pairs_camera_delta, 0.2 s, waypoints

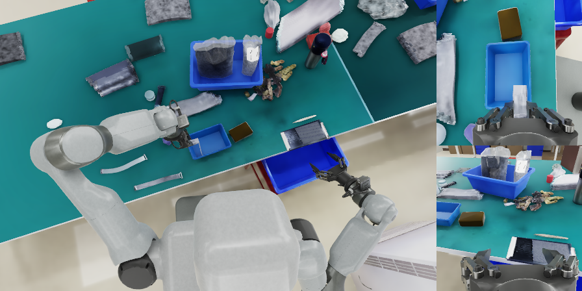R 419 54 1162, -41 -52 75, 87 -48 14, 89. L -114 -14 1182, 26 20 94, 34 90 -28, 22. Camera 1326, -1 -29 -96

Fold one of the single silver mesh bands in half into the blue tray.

L: position x=+22 y=-9 z=+9 rotation rx=+0.3 ry=+0.0 rz=+0.0 grip=-10
